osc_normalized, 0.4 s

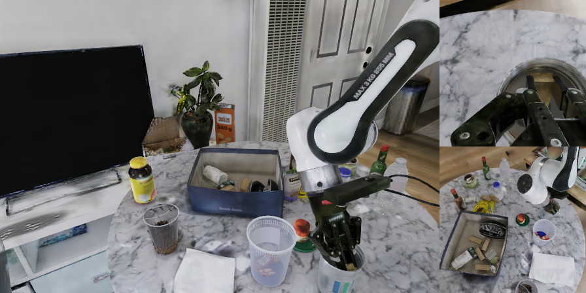R 357 153 107, -55 20 -81, 35 94 0, 25. Camera 262 617 595, 64 -62 -45, -70 -71 -2

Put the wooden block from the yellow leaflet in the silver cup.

[0.000, 0.000, 0.000, 0.000, 0.000, 0.000, 0.10]
